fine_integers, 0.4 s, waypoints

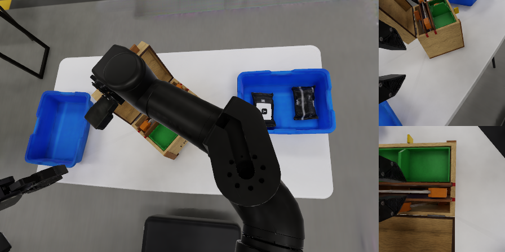R 503 44 225, 0 1 -100, 59 81 1, 22. L 286 276 288, 42 -35 -84, -41 75 -52, 39. Camera 296 -199 855, 23 18 -96, 6 -98 -17
50326,4400,22459,9792,29850,129,2155,28600,27581,28775,-7608,26289,-6751,3892

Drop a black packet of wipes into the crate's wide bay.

50967,-5052,22892,7286,29598,96,9156,28575,27575,28753,-7596,26288,-6749,3875
